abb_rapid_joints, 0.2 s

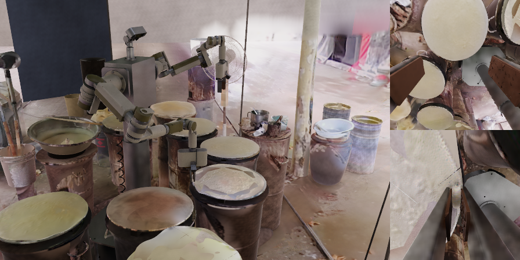R joints -26 68 -95 -115 -82 -43, 422 -160 49, 0 0 -100, -89 -46 0, 9. L joints -25 36 -107 -110 105 -56, 419 379 417, 0 1 -100, 1 -100 -1, 84. Camera 985 -1676 916, -32 88 -34, 94 34 0
T_ROB_R: MoveAbsJ [-26.5,67.8,-94.7,-115.3,-82.5,-43.0], vmax, fine, tool0;
T_ROB_R: g_MoveTo 8.7;
T_ROB_L: MoveAbsJ [-25.0,36.3,-107.2,-109.9,105.0,-56.3], vmax, fine, tool0;
T_ROB_L: g_MoveTo 84.0;

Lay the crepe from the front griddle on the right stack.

T_ROB_R: MoveAbsJ [-26.3,67.8,-94.9,-115.1,-82.6,-42.9], vmax, fine, tool0;
T_ROB_R: g_MoveTo 0.0;
